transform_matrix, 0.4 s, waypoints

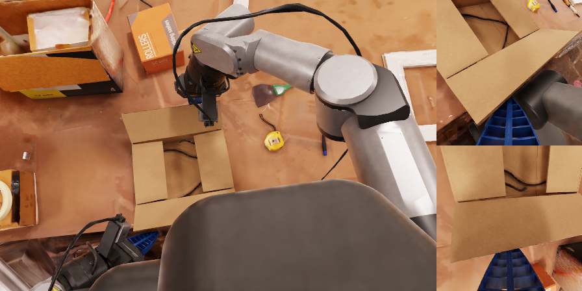R 442 31 111, -9 27 -96, 0 96 27, 0. L 110 174 90, 32 -67 -67, -57 -70 42, 0. Camera 124 9 906, 23 -3 -97, -14 -99 0
right matrix: -0.996 0.002 -0.089 0.442 -0.021 0.964 0.266 0.031 0.086 0.267 -0.960 0.111; gripper: 0.000
left matrix: 0.753 -0.574 0.321 0.110 -0.250 -0.702 -0.667 0.174 0.608 0.422 -0.672 0.090; gripper: 0.000

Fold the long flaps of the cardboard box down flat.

right matrix: -0.996 -0.004 -0.089 0.440 -0.027 0.965 0.263 0.030 0.084 0.264 -0.961 0.110
left matrix: 0.752 -0.576 0.320 0.112 -0.252 -0.700 -0.668 0.175 0.609 0.421 -0.672 0.090
